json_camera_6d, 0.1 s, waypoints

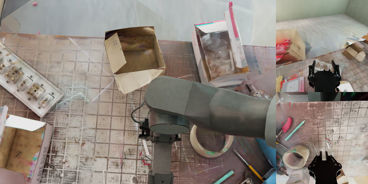R 46 106 917, -1 32 95, -99 -10 2, 15. L -326 -105 809, 30 -56 77, 94 32 -13, 70. Camera 949, 0 -31 -95
{"right": {"position": [0.046, 0.106, 0.917], "rotation": [-0.100, 0.942, -0.320, -0.995, -0.098, 0.021], "gripper": 0.015}, "left": {"position": [-0.326, -0.105, 0.809], "rotation": [0.174, -0.762, -0.624, 0.938, 0.321, -0.130], "gripper": 0.070}}

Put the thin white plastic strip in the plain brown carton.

{"right": {"position": [0.037, 0.109, 0.921], "rotation": [-0.010, 0.948, -0.319, -1.000, -0.013, -0.008], "gripper": 0.015}, "left": {"position": [-0.326, -0.105, 0.809], "rotation": [0.174, -0.762, -0.624, 0.938, 0.321, -0.130], "gripper": 0.070}}
